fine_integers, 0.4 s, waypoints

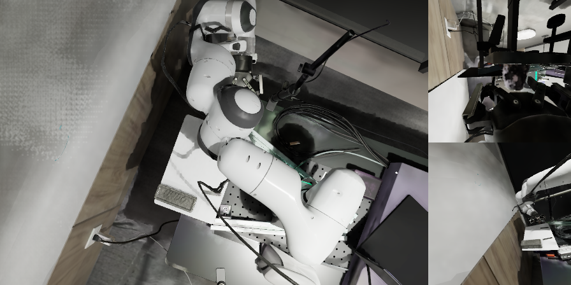R 294 -213 45, -34 93 -16, -94 -34 -1, 86. Camera 305 -14 1545, 1 -4 -100, -93 -37 0
29411,-21337,4476,-16045,11080,13506,8640

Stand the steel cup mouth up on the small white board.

28556,-20958,2906,-16252,11301,13488,8619
